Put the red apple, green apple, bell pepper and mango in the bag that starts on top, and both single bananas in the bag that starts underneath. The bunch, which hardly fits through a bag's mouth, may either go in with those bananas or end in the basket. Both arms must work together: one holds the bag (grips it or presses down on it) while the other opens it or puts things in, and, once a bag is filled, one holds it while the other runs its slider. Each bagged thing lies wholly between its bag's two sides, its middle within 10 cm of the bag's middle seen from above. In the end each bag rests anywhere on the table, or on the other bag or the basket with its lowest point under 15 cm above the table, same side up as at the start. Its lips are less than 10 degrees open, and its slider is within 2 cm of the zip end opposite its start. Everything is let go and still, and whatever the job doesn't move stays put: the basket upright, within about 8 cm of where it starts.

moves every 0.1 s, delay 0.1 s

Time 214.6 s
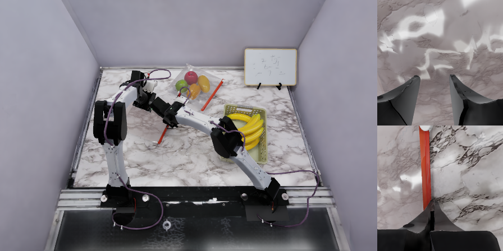C561 R483736388507579562591521463000 L448737407516591538591501459041

R480467506506499517500 L500509500
R480468507506499516500 L500509500
R481468507505499514500 L500509500
R481468507505500513500 L500509500
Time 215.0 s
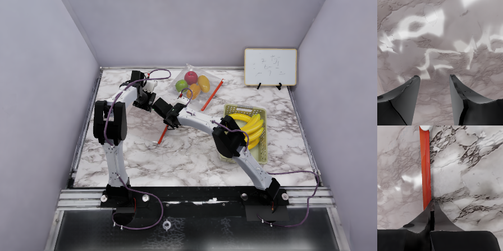C561 R483736388504578562590524463000 L448737407516591538591501459041

R481468507505500513500 L500509500
R481468507505500513500 L500509500
R481468507505500512500 L500509500
R481468507505500512500 L500509500
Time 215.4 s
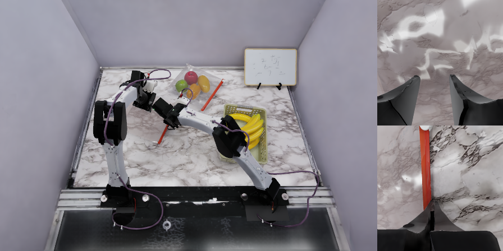C561 R483736388504579562590525463000 L447737407516591538591501459041

R482469508506500511500 L500509500
R483469508506500511500 L500509499
R485474508506500509500 L501509498
R489483507505500506500 L502510496
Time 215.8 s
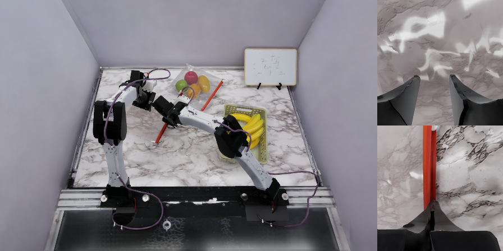C561 R479729389496577564587534464000 L447737408516591539592501460041

R496498504 L502510495
R505510499499500495500 L501509496
R510514496498500492500 L500509496
R511514497497500492500 L500509496
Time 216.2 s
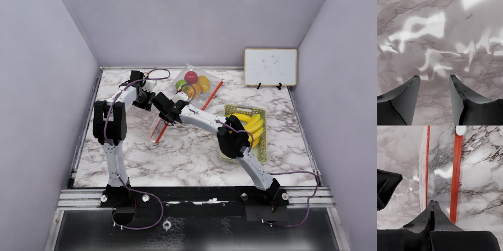C561 R475725390490574567584542466000 L447737408516591539592501460041

R512515496497501492500 L501509496
R511516497497501493500 L501509496
R510516498498501493500 L501509496
R507514499499501495500 L500509496
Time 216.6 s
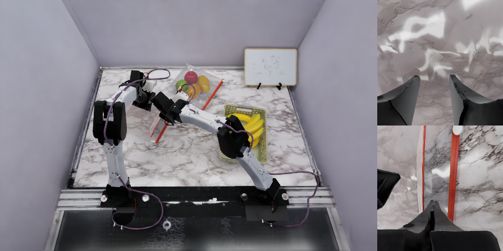C561 R477727389494575565586538465000 L447737408516591539592501460041

R505510500500500496500 L500509496
R502504501 L501509496
L501509495
L501509496
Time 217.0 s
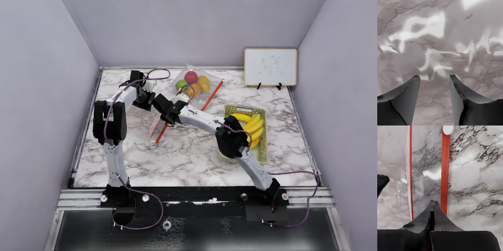C561 R478728389496576565587535465000 L447737408516591539592501460041

L500509496
L500509496
R492496504505499509500 L500509496
R485492508510499516500 L501509496
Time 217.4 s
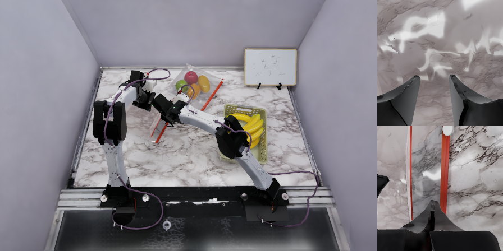C561 R478729390496575566587535465000 L447737408516591539592501460041

R487491507511500520500 L501509495
R484476509513501525500 L501509495
R483468509513502527500 L500509496
R484469508512502527500 L500509496
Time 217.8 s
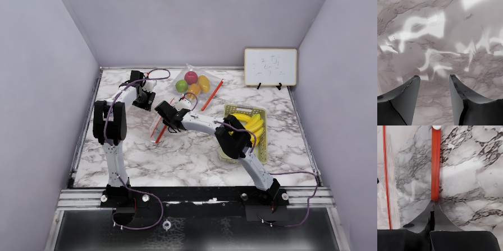C561 R479736389489570571583545468000 L447737408516591539592501460041

R477466511513501532500 L500509496
R471462513515499536500 L501509496
R475472511512500534500 L501509496
R482482507508502531500 L501509496
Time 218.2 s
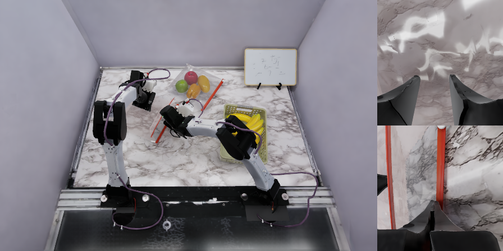C561 R476736390476557578570566472000 L447737408516591539592501460041

R486480504499503517500 L500509496
R488478502492503504500 L500509495
R486475503490501497500 L500493492496500500500
R484476505490501494500 L500477488494501501500
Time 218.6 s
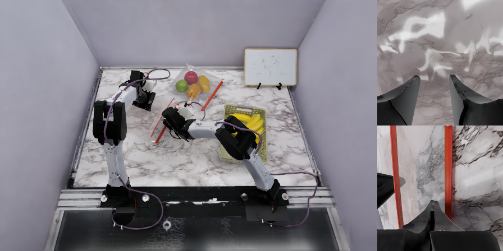C561 R473730392475556579564570470000 L447737408516591539592501460041

R483486504493499492500 L500461490497501500500
R482496503494497491500 L501445493501501500500
R482509490486483502500 L500430497520502497500
R482515478478469513500 L500416497537504495500
